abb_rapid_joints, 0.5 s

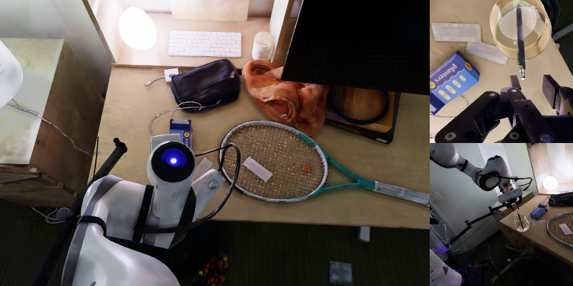R joints 20 12 8 -133 18 153 -66, 493 280 168, 8 22 -97, -97 24 -2, 32. Camera 337 71 967, 36 16 -92, 40 -92 0
MoveAbsJ [20.1,12.1,7.7,-132.5,18.0,153.3,-65.9], vmax, fine, tool0;
g_MoveTo 32.1;

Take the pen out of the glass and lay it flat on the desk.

MoveAbsJ [19.8,18.4,8.4,-131.4,18.8,158.2,-67.3], vmax, fine, tool0;
g_MoveTo 32.3;
